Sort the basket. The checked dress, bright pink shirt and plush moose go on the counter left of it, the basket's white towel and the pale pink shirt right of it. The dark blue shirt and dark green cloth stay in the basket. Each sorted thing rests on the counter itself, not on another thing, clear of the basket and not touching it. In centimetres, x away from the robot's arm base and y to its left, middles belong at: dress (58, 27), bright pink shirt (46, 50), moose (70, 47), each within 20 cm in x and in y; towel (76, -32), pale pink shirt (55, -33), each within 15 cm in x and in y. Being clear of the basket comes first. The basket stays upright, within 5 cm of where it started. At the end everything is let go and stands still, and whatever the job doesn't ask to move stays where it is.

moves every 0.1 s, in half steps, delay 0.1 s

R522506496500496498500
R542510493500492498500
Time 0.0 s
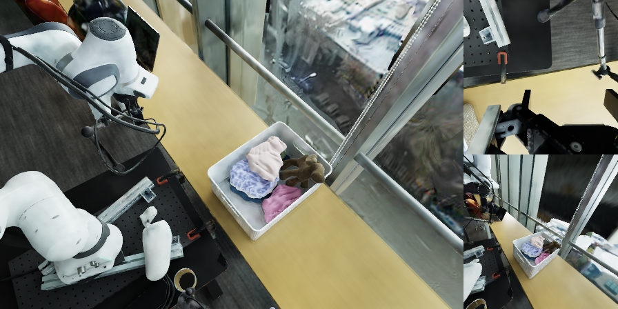C559 R422672388481597516452477584088e366583282

R583520487499482494493
R621528482497476492493
R657536478497470492490
R677540478495466492495
R689544477495462492491
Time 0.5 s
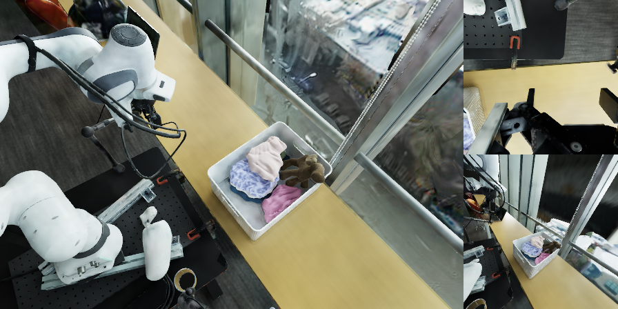C559 R440676384484598513440479577075e374580289

R691546479495460491494
R693546480495460491490
R691546481495460491494
R693546480495460491491
R693546480495460489495
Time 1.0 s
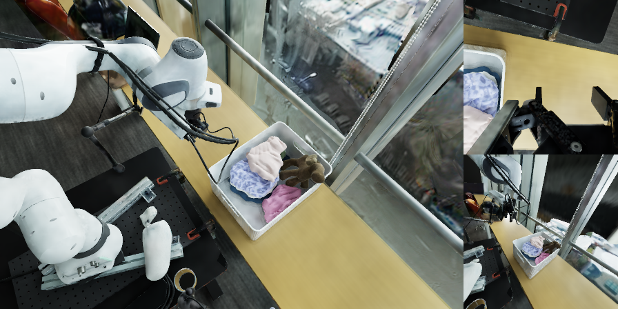C559 R469684379487599509425484564063e391578302

R695546478495458489489
R695546478495458489494
R695546476495458489489
R697546476495460489494
R697550476495458489490
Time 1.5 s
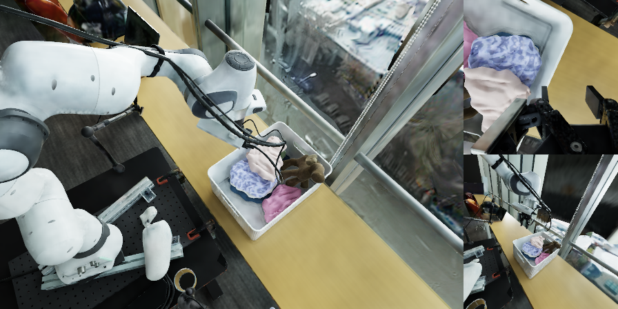C559 R502692374492600505411490544048e411582314

R697554476493456489494
R687566479492456487490
R677578480494456487494
R647594485495468491500
R623606488497478494500
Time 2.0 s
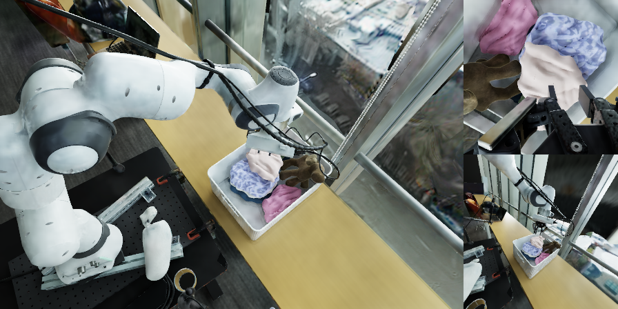C559 R532703370498600501402498522034e431593323

R588602492498488496500
R560592497498492496500
R536558502500494498500
R525526503
R518502502
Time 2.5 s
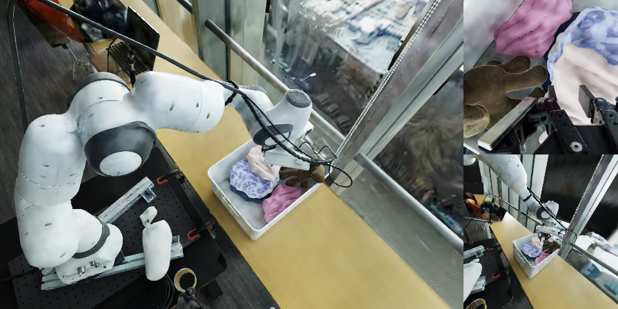C559 R544721368498600499401499516034e444604328

R516490500
R512490499
R510492497
R506496497
R504498498
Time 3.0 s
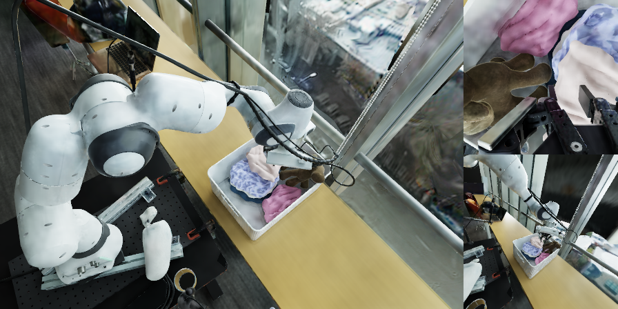C559 R546721368499600500401499515034e445605328

hold
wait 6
R498506496
R498512496
R497514494
R497520492500498498500
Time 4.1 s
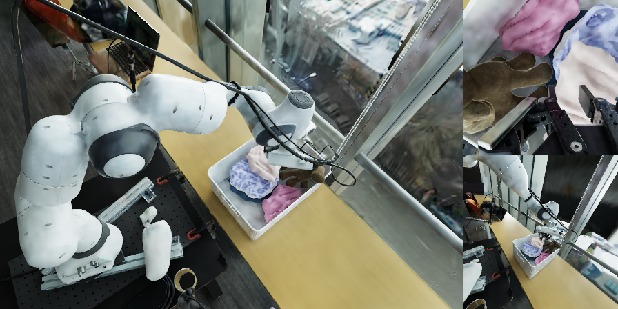C559 R546721368499600500401499514034e445606328

R497522492
R497522492
R495522492
R493522493500498500500
R493520493
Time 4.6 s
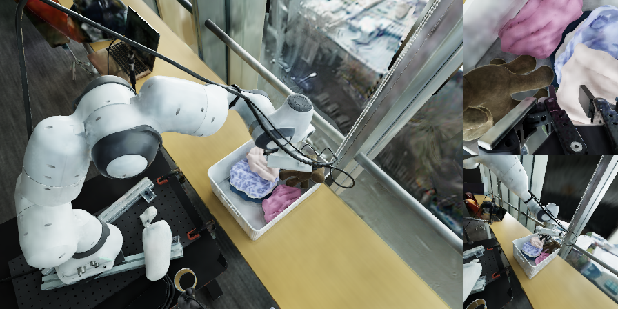C559 R546724368500600500401500513034e446606328

R493520493
R493522495
R493526495
R493528495
R493532495
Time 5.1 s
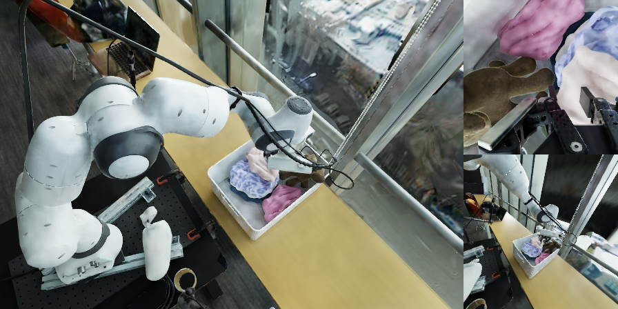C559 R546726367500600500401500513034e446607328

R500500500
R500500500
hold
hold
R498506498
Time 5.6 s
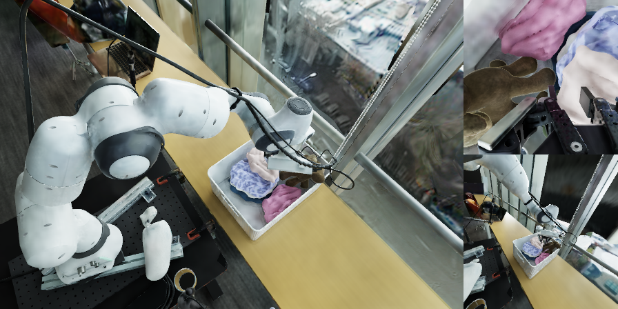C559 R547726367500600500401500513034e447607328

R498510498
R498510498500500500466
R498510498500500500466
R498510498500500500469
R498510498500500500479
R496510498500500502488
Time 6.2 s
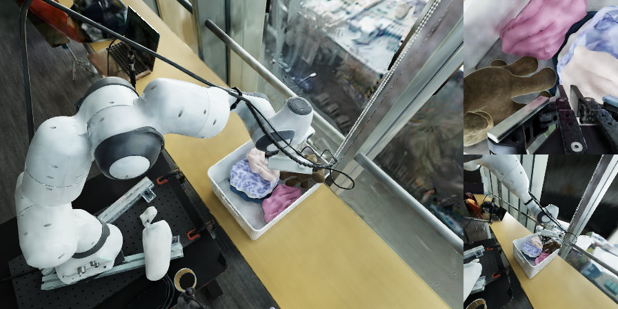C559 R547726367500600500401500513009e447607328

R494510499500500502491
R496510498500500502491
R496510498500500500491
R496508500
R496508500
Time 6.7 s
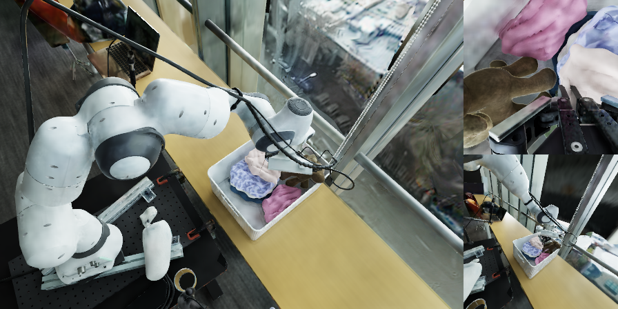C559 R547726367500600500401500513009e447607328

R496506500
R496506500
R490462501
R484418502
R478372502
R472334499
R474356499
R472350497
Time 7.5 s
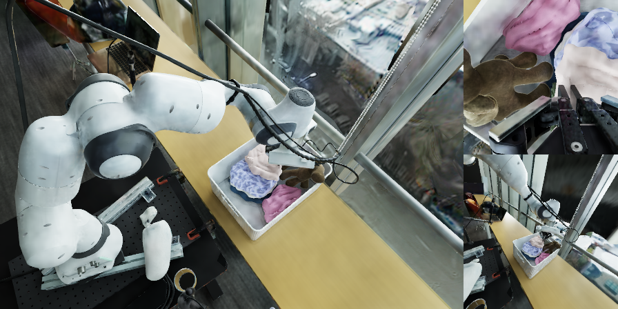C559 R546715368500600500401500512009e443603326

R470350497
R468338498
R468322500
R474358501
R474358501
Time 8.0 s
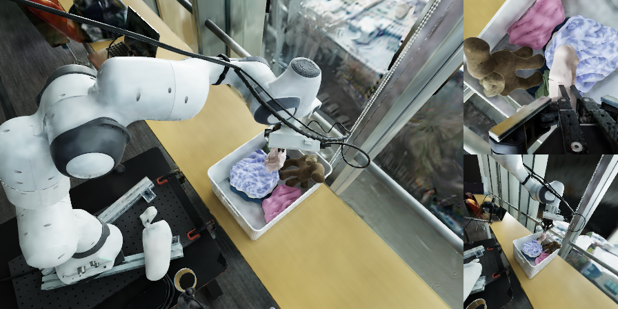C559 R542688368500600501401500510009e435595322

R474358501496506500491
R478388502496506500491
R484418504498506500491
R488448503498506500491
R492468501498506500491
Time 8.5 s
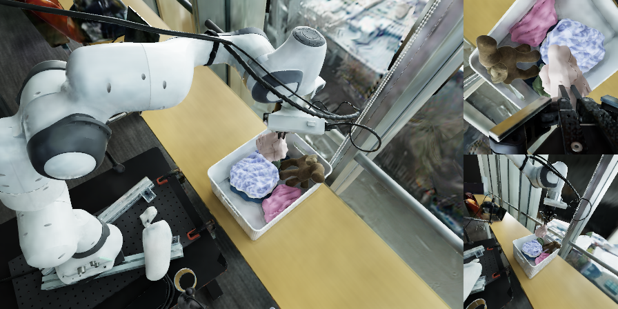C559 R540674368500600501400500510009e431591320

R492472501498506500491
R494472501498506500491
R494474501498506500491
R496478500
R498486498
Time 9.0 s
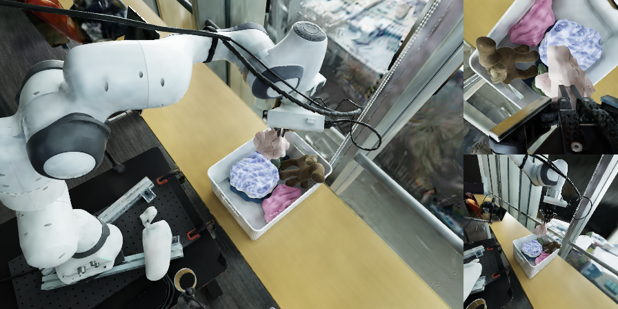C559 R539672368499600500401499512009e430591320

R500494496
hold
R500504498
R498504500
R498504500
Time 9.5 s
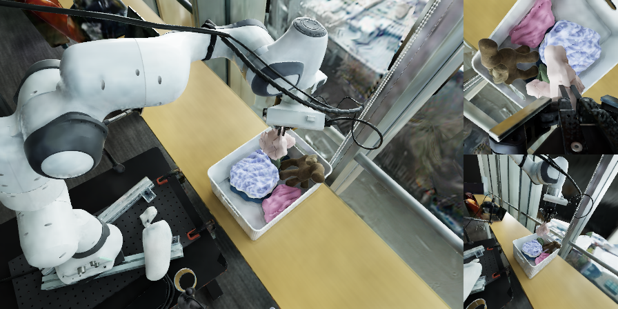C559 R539670368499600499401500513009e430591321

R498504500
hold
hold
hold
hold
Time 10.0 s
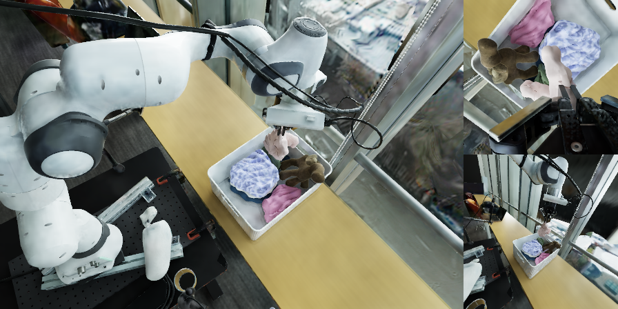C559 R539670368499600499401499513009e430591321

hold
hold
hold
hold
R504500479502506498491
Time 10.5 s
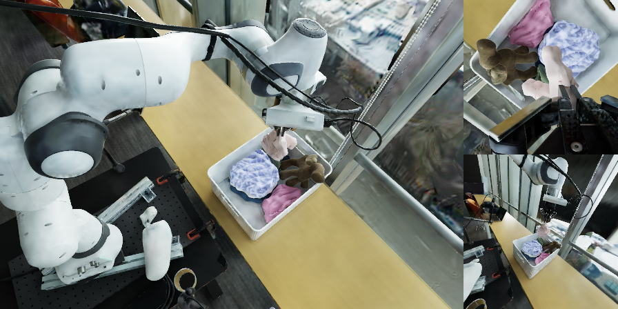C559 R539671368499600499401499513009e430591320

R505500455502512498491
R507502417502524498491
R506502389502534498491
R505502365502542498491
R504502355504546498491
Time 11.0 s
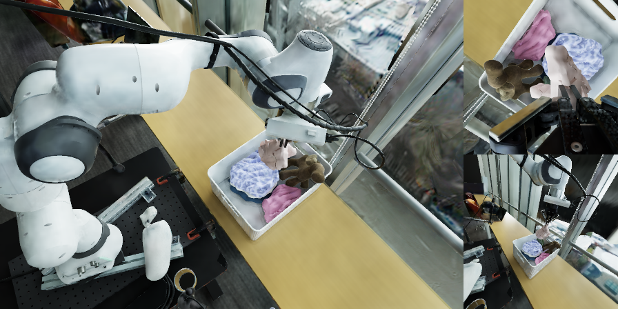C559 R540672356499600498403500524009e429589318

R502502353504548498491
R500502355506548497491
R500506359506550497491
R501510363506550497491
R503522367506554497491
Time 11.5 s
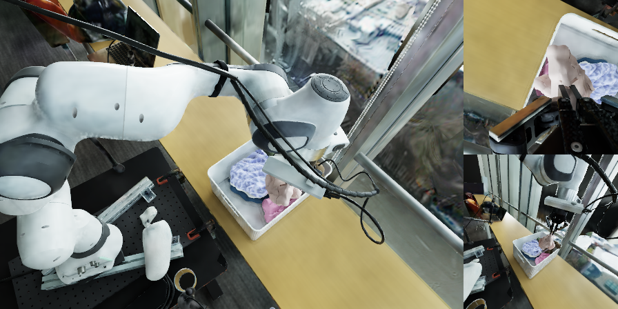C559 R542673322499600497416501554009e426586310

R506534371506556495491
R509554380508552495491
R510570388508546497491
R512596408508534497491
R517616422506522497491
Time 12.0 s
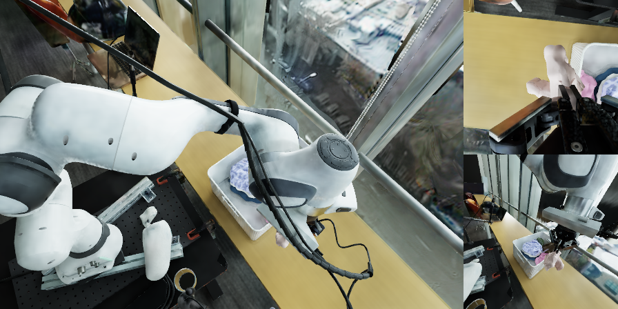C559 R542682297499600497435501576009e427587305

R522636447506516497491
R524650465506510497491
R527654473506508497491
R527654473506506497491
R530646466506504497491
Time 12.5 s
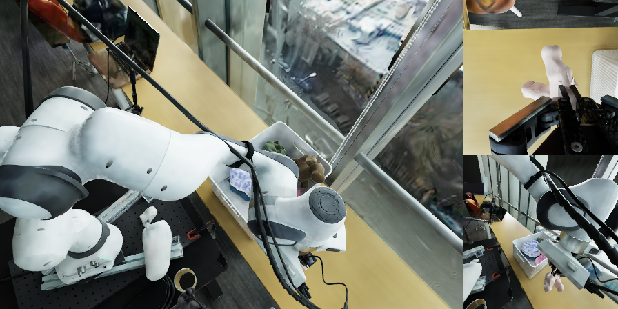C559 R543708287499600498442501582009e436592304

R534636460506502497491
R539622453506500497491
R545612451506500497491
R552602446506500497491
R558598443506498497491
